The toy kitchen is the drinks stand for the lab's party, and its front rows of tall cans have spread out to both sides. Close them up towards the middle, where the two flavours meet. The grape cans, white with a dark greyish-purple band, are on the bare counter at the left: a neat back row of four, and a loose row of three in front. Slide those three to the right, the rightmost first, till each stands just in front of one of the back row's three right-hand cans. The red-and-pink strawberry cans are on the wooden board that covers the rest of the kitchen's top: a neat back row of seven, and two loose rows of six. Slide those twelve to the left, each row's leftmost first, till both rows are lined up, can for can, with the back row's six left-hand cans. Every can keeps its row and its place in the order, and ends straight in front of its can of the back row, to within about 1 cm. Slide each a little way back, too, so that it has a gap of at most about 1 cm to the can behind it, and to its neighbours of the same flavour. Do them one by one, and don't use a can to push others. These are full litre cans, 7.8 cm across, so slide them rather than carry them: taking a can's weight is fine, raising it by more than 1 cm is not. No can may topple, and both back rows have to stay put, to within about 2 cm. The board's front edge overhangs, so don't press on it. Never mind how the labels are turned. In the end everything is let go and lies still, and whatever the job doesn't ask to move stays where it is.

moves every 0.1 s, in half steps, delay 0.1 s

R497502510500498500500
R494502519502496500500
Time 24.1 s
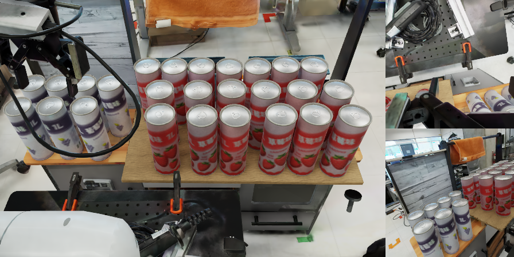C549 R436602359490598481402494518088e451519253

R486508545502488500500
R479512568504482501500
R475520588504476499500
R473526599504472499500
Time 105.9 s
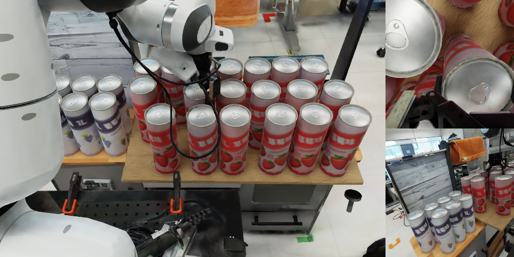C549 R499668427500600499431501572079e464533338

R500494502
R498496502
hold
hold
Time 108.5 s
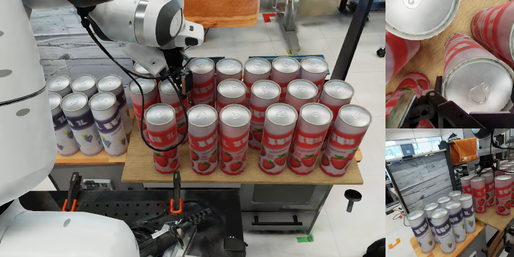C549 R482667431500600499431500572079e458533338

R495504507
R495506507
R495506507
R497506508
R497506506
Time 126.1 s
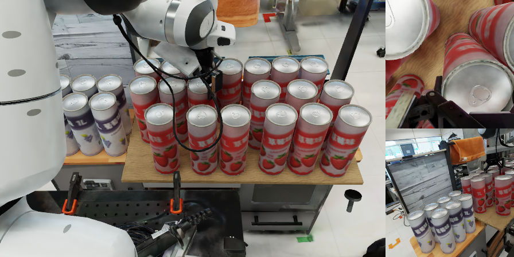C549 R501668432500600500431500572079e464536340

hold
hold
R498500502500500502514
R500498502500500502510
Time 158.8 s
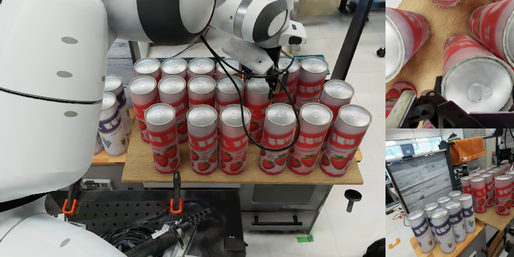C549 R542668431499600500431500573079e481547345

R500498500500498500510
R500496500500498500510
R499500496
R497506490
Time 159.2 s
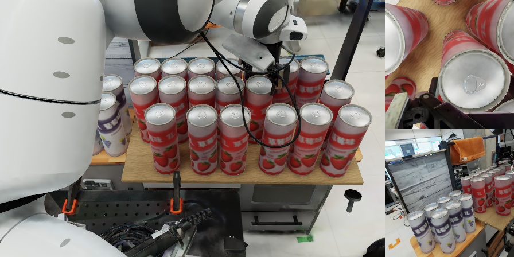C549 R543664433500600502431499573089e480546344

R496508485494500503500
R494500483494500503500
R496490483494500503500
R496484483494500503500
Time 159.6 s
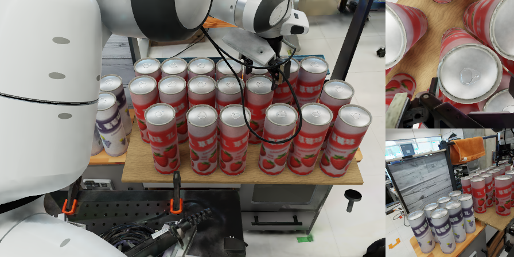C549 R543660434500600503431498573089e480544343

R498482482492500501500
R519490478492500501500
R539500477492500501500
R568516476494500499500
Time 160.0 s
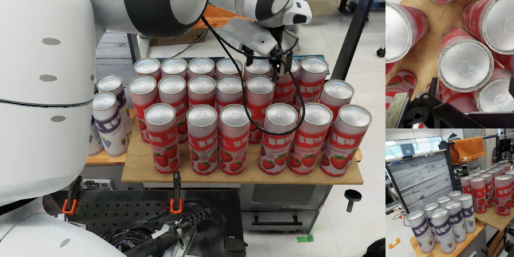C549 R543653433500600503431497573089e480541341

R590528477494498499500
R591536479494496497500
R597544484494494497500
R600552490494494497500
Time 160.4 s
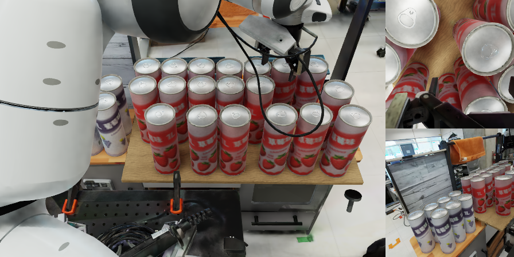C549 R554650430501600504433497574089e483542339

R604554493494494497500
R579552498494494499500
R581554498494494499500
R583554498496494499500
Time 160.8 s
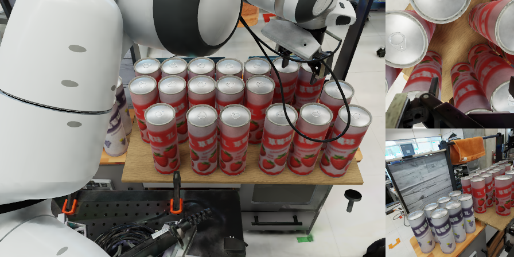C549 R567651427503600505433498574089e489546340

R589554499496492499500
R595556496496492499500
R589558499496492501500
R576558502498494502500
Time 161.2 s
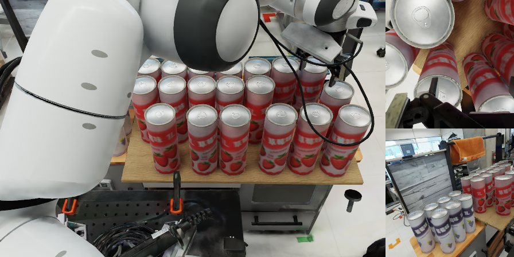C549 R579652426505600505433500574089e494552341

R554556507498494502500
R541554511498494502500
R533552512498492502500
R529552512498492502500
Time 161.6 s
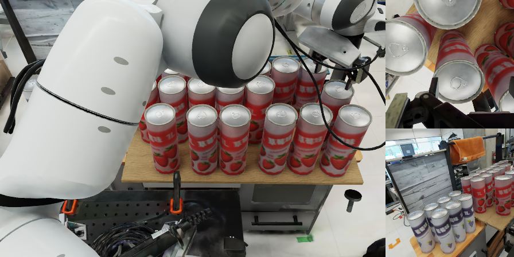C549 R588653425507600505433500575089e499557341

R527552507499492504500
R522552505498492504500
R520552504499494504500
R517552506499494504500
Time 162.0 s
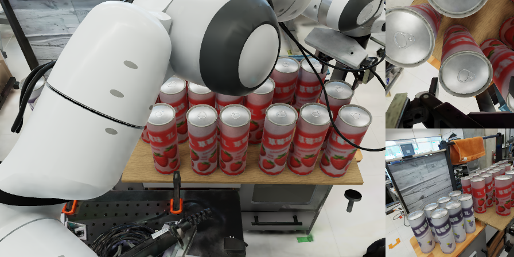C549 R592654424508600506433501574089e501560342

R515552508500494502500
R513550508500492502500
R509550509500492502500
R505550509500492502500
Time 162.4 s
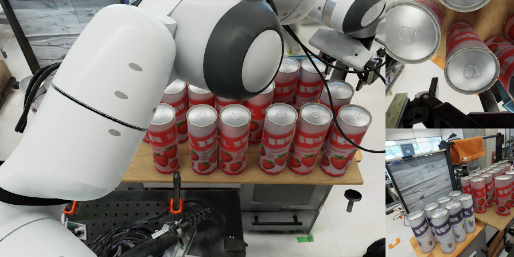C549 R594654424508599507433501575089e502562341

R503550510500492502500
R501550510499492504500
R501550510499494504500
R501550510499494504500
R501548506498494502500
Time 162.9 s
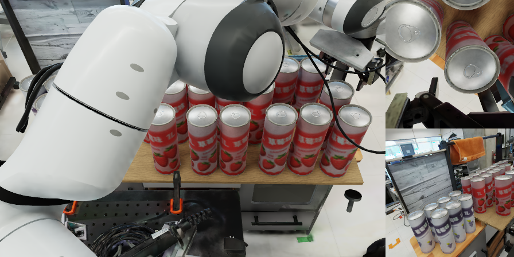C549 R595655425508599507432500574089e502563342

R502540502
R502528500
R504512499
hold
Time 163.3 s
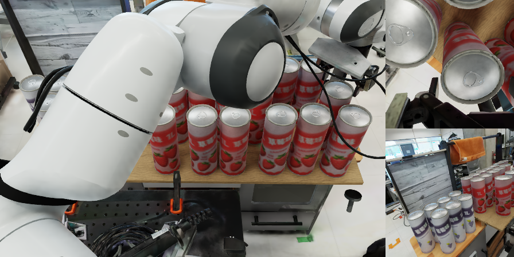C549 R595661426507600507431500572089e503567343

R500492498
R496492498
R494496497
R492498497
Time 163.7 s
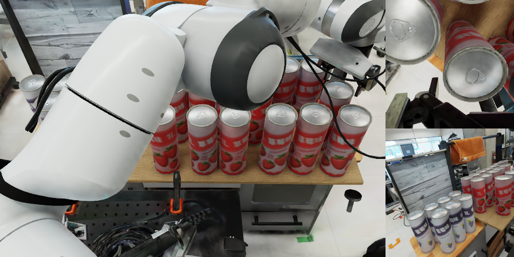C549 R596661426507599507431500572089e503568343

R493498495
R493498495
R495498493
R495498493
R495498495
R495498495
